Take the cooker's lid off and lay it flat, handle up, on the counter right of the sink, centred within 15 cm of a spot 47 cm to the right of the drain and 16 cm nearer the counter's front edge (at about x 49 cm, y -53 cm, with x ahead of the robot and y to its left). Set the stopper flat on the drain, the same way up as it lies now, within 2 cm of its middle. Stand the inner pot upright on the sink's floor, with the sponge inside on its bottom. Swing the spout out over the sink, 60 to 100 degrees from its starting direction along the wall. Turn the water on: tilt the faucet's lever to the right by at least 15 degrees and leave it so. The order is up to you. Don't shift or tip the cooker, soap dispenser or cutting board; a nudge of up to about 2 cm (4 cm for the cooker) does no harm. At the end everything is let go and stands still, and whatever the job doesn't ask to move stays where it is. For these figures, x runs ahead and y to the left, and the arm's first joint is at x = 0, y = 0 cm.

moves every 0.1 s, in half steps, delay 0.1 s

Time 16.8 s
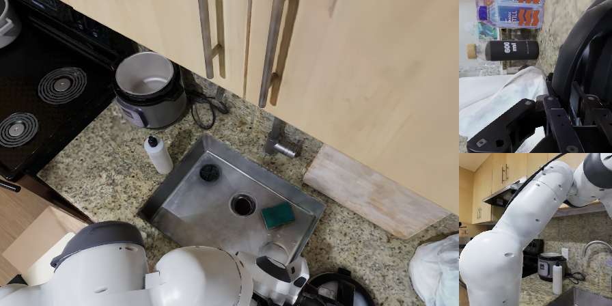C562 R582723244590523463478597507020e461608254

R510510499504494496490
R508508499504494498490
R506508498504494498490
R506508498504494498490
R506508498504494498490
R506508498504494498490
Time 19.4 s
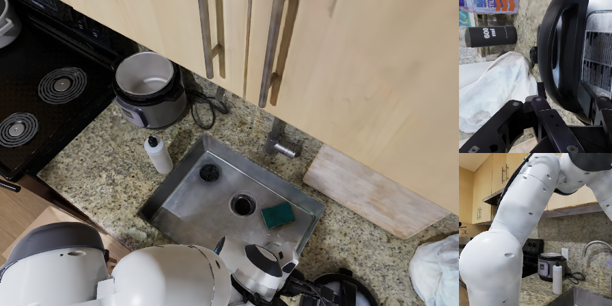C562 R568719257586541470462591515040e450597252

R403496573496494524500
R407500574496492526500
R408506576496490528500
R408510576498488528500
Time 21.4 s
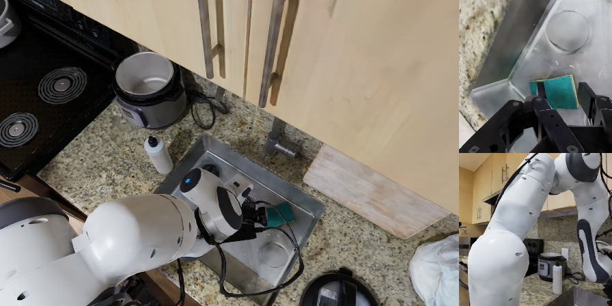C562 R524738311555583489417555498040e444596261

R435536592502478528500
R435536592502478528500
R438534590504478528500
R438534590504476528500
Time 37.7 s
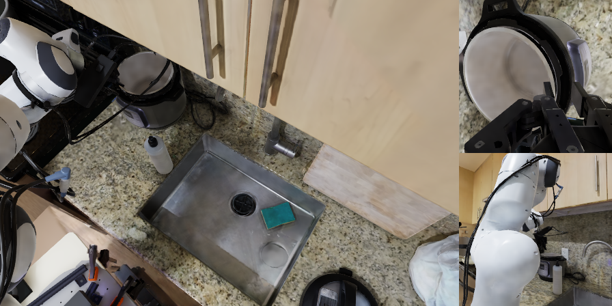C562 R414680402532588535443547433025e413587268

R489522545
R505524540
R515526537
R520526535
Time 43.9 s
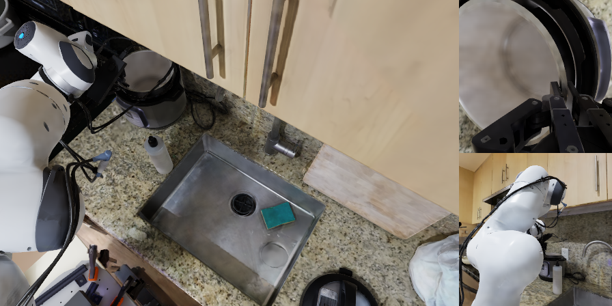C562 R414693415530589535442546433010e420598282

R493386487506500494490
R491386483509498491490
R486392477515498485490
R480396469522500479490
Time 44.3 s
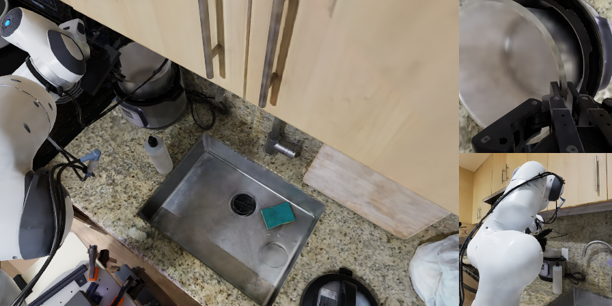C562 R414682415532587537442549434010e417594279

R475394458528500476490
R469392450532500472490
R470396446530502474490
R472402444528502476490
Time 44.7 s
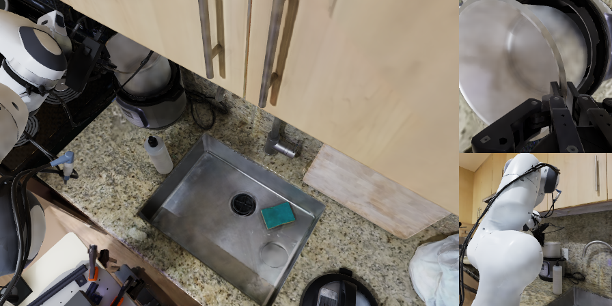C562 R411670414539579547448561440010e412589272

R483428451519504481490
R495454458513504487490
R505474464507504492490
R506484472504504494490
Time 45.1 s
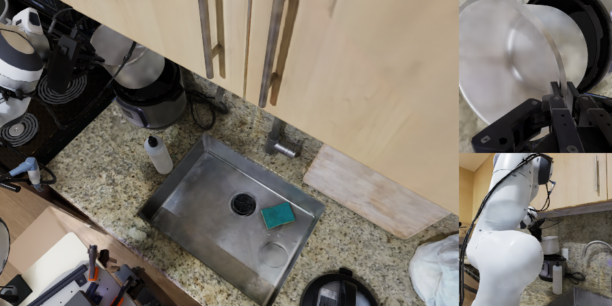C562 R407661411544573553453569445010e407585265

R508486476504504496490
R506484476506504496490
R506482478506502496490
R505482482504502496490
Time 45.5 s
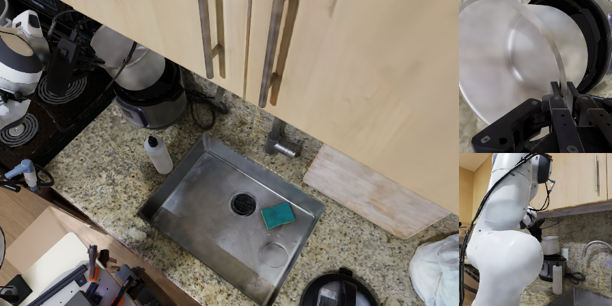C562 R408661409545572553453569445010e406584264

R503486488
R500492494
hold
R498502504
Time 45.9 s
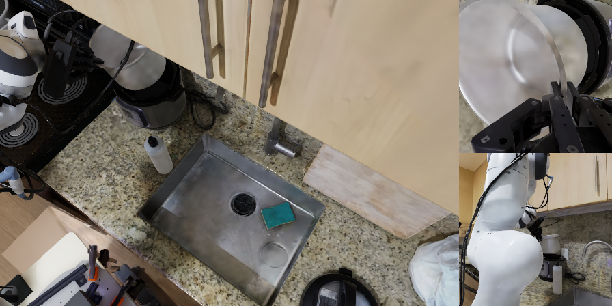C562 R408659407547570554454571447010e404583261

R498504506
R498504506
R496504506
R496504506
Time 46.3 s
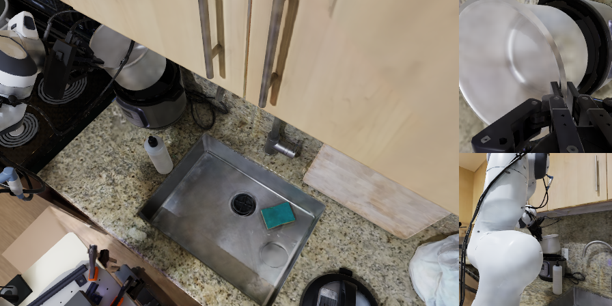C562 R409659407547570554454571447010e404583260

R513494483504506498490
R533486460508512495490
R542480445513516491490
R555474428515522487490
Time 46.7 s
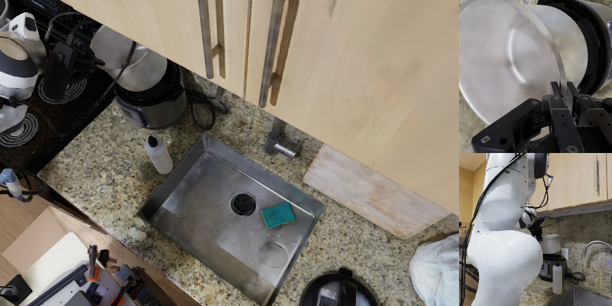C562 R410659405548569553452572450010e403582259

R564472416515524485490
R568474411517526485490
R573478407517528485490
R575482407517530487490
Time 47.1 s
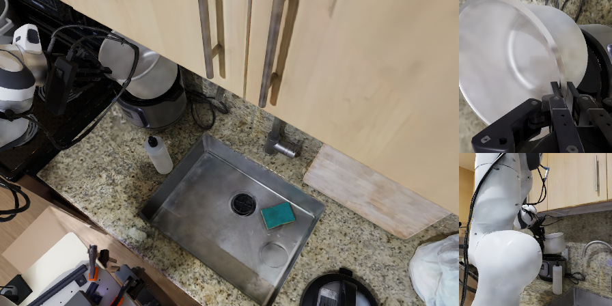C562 R418657396557564551450577460010e398580251

R575486409515530489490
R577488409515530489490
R576490411515530489490
R576490411515530489490
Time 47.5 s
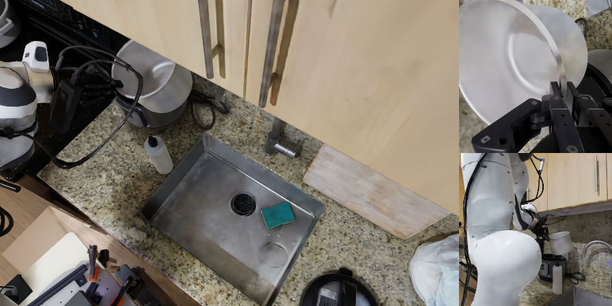C562 R427658385566559546447580473010e392579244

R576494411513532489490
R574496411513532489490
R574498413511532489490
R570506413509532491490
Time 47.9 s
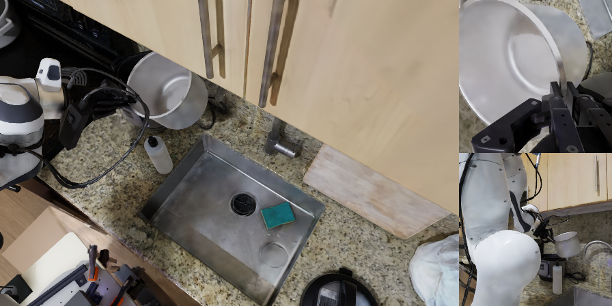C562 R437661374573556540445582485010e388579239

R568512415509532493490
R564516416507530492490
R558526420504528494490
R552534421502526496490
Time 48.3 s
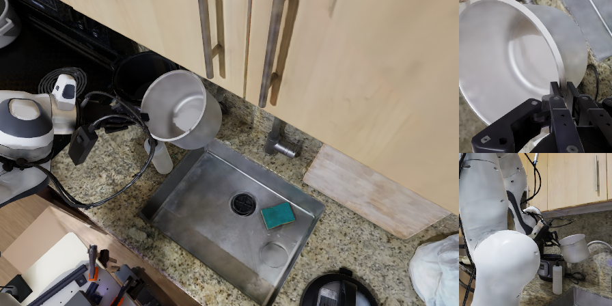C562 R446667363578555531443582496010e386579237

R547538425500524498490
R541546429498522500490
R537552432498520502490
R532556438496518504490
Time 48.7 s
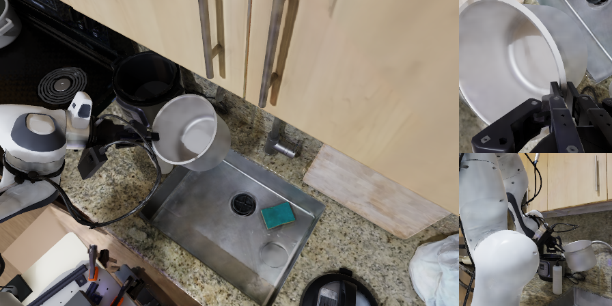C562 R451676353579557522441580502010e386579237

R526564446496514506490
R521572451493512508490
R517578459493508510490
R513582463493506512490
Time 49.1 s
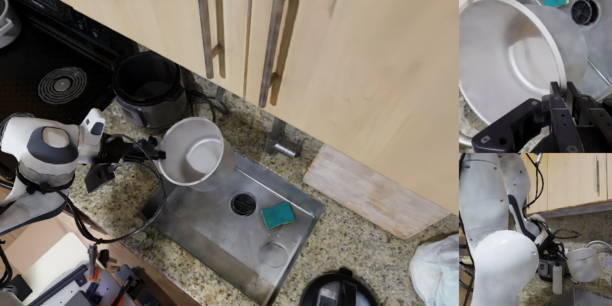C562 R454686345578561515438578505010e388579239

R510586467493506514490
R508586469491506513490
R506588470491504513490
R506590470491504513490
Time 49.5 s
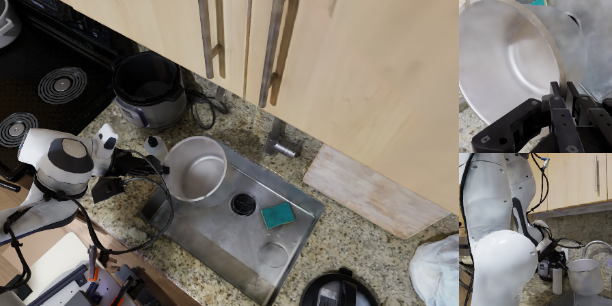C562 R454700339573567510432573504010e393579243

R504588470491504513490
R504590470491504513490
R504592470491504515490
R504592470491504515490
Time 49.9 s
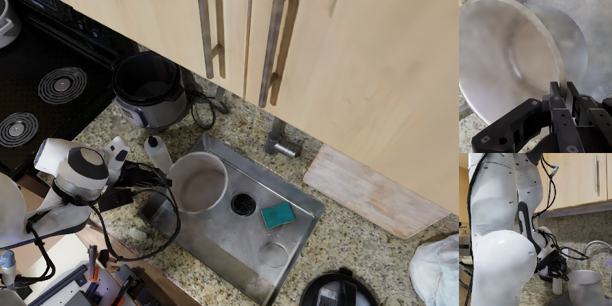C562 R454713335568573506426568503010e401580250

R506594468491504513490
R504596468493504514490
R504594470493504514490
R502596474493502514490
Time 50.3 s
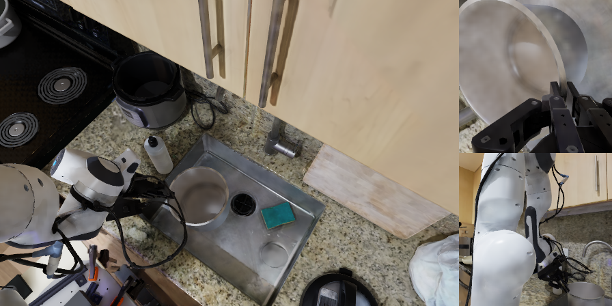C562 R454726329562579502421562502010e411582256

R504594478495502512490
R505588484497502510490
R507566492497502508490
R508556501
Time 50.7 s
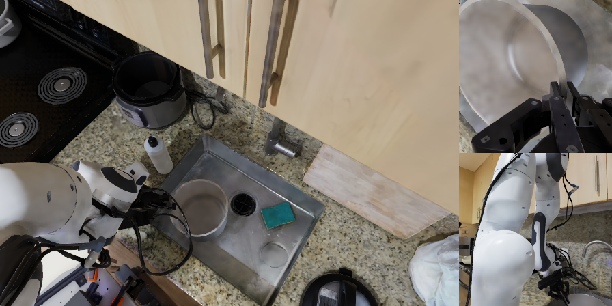C562 R453739324556583500417556502010e420586262

R508548505
R510536507
R510534507
R512530505
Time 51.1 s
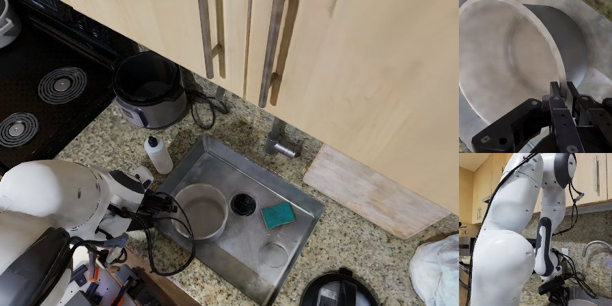C562 R453746324554584500416554502010e426590266

R512528505
R512526505
R512522503496500494490
R514522503496500494490
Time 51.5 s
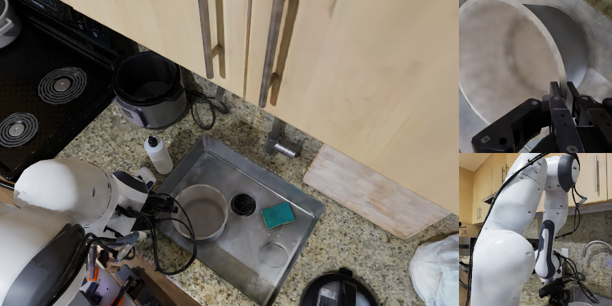C562 R453749325552585500415552502010e429592268

R514520501497498492490
R514520501497498492490
R512516499497500492490
R512512499497500492490
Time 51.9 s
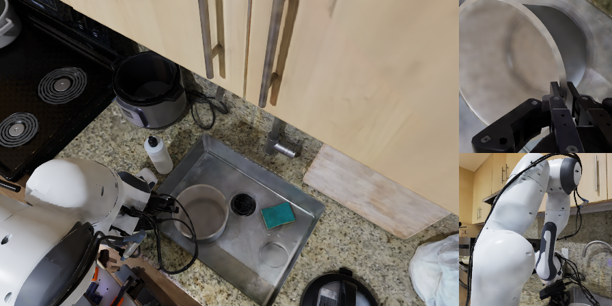C562 R454751326552586501414552502010e431594270

R510510499495500492490
R510508497495500492490
R510508497495500492490
R510508495495500492490
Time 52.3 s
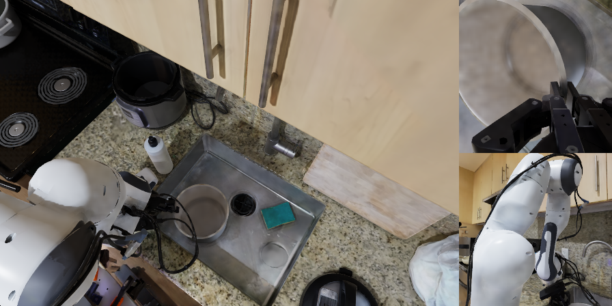C562 R454752326552585501415552502010e432594270

R506508496496500494490
R504506496
R502506496
R502506494
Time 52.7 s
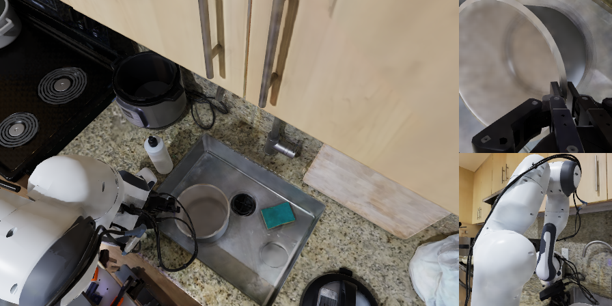C562 R455752326555584500416555501010e431595271

R502506494
R500506496
R500506496
R498506496
R498506496
R498506496498500502522
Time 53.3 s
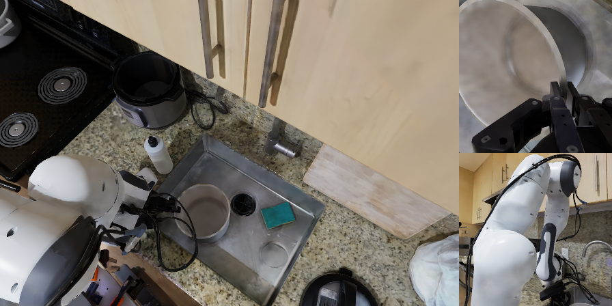C562 R455752326555583500417555502010e431595272

R498506496498500502522
R498506496498500502522
R494504502500498502513
R496496506502498502505
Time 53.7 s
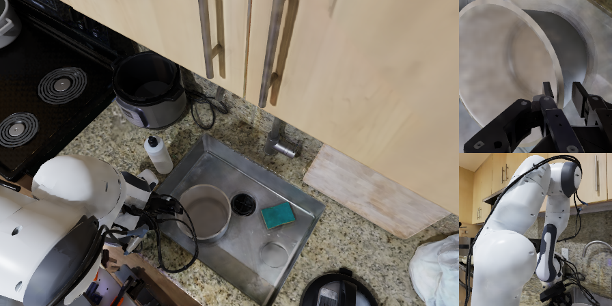C562 R455753325555583498417555502029e432595272

R497492508
R498492506
R496492504
R496494502
